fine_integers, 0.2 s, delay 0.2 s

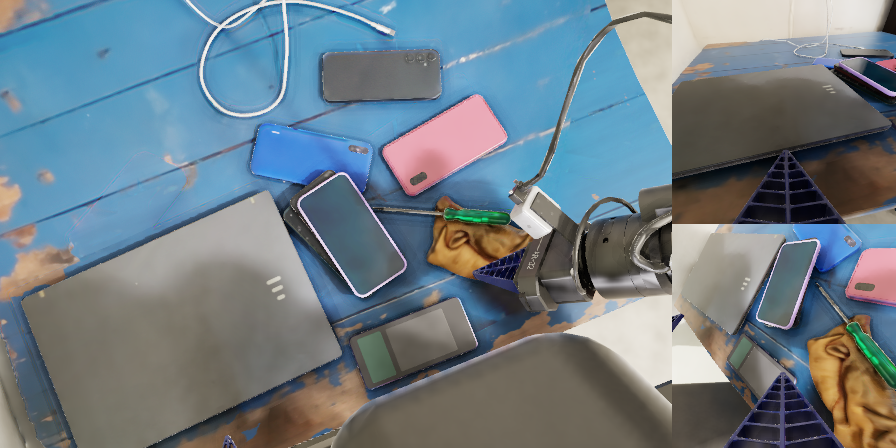R 194 -180 99, 29 68 -67, 54 -69 -47, 0. L 117 190 57, 95 -17 -26, -18 -98 0, 0. Camera 180 19 997, 15 -6 -99, -38 -93 0
19388,-17964,9940,-23294,-5684,-6297,0,11714,18972,5677,24082,-2168,18371,0

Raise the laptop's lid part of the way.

18769,-13338,8516,-22929,-6727,-7096,0,12158,18975,4398,24104,-2148,18387,0
